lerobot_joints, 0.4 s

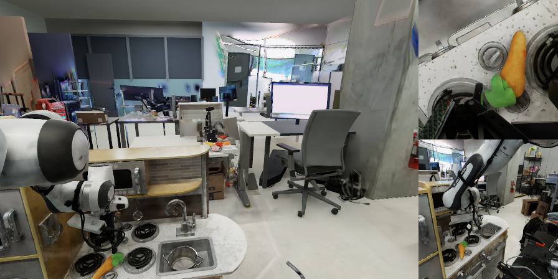R joints 8 57 -1 -85 4 137 28, 667 100 105, -11 3 -99, 39 92 -1, 73. Camera -30 -242 744, 96 -8 -28, -9 -100 0
{"j1.pos": 8.4, "j2.pos": 56.7, "j3.pos": -0.9, "j4.pos": -84.8, "j5.pos": 3.7, "j6.pos": 136.7, "j7.pos": 28.0, "grip.pos": 87}

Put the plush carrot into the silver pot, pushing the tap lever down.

{"j1.pos": 8.0, "j2.pos": 59.5, "j3.pos": -0.5, "j4.pos": -80.5, "j5.pos": 5.5, "j6.pos": 133.6, "j7.pos": 27.6, "grip.pos": 86}
